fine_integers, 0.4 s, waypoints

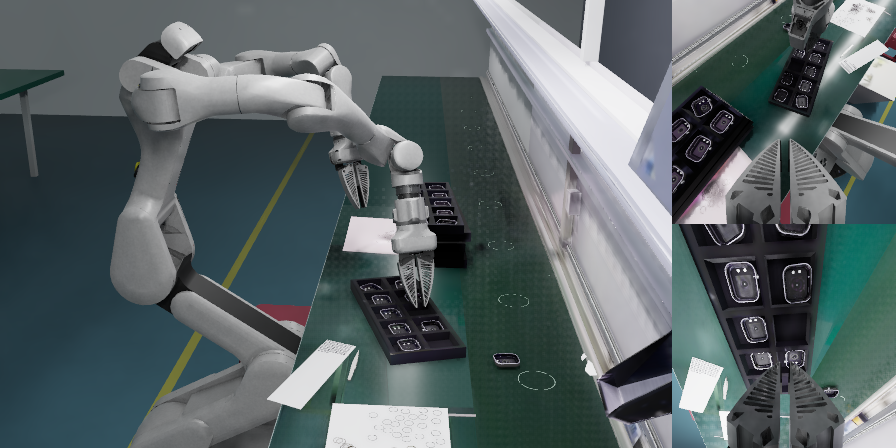R 561 -88 72, 14 -36 -92, 97 25 5, 13. L 395 255 191, 23 -30 -93, -78 -62 0, 13. Camera 542 -1766 870, -10 93 -34, 99 10 0
56065,-8790,7228,17210,21922,-2848,1263,39515,25517,19059,26392,-12676,5156,1273

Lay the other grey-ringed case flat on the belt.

56463,-8749,6628,17176,21932,-2807,1450,39328,25626,19107,26402,-12675,5083,1428
